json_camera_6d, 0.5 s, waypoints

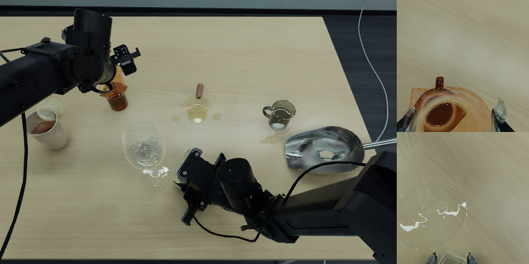R -42 111 623, -77 -13 63, 50 -74 46, 21. L -210 -147 630, -12 -21 97, 92 -40 3, 58. Camera 600, 0 -53 -85
{"right": {"position": [-0.042, 0.111, 0.623], "rotation": [-0.406, -0.665, -0.626, 0.499, -0.736, 0.458], "gripper": 0.021}, "left": {"position": [-0.210, -0.147, 0.630], "rotation": [-0.381, -0.892, -0.243, 0.916, -0.399, 0.030], "gripper": 0.058}}

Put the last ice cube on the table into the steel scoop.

{"right": {"position": [-0.023, 0.095, 0.599], "rotation": [-0.421, -0.682, -0.598, 0.531, -0.720, 0.447], "gripper": 0.011}, "left": {"position": [-0.182, -0.144, 0.609], "rotation": [-0.388, -0.889, -0.245, 0.912, -0.408, 0.035], "gripper": 0.048}}
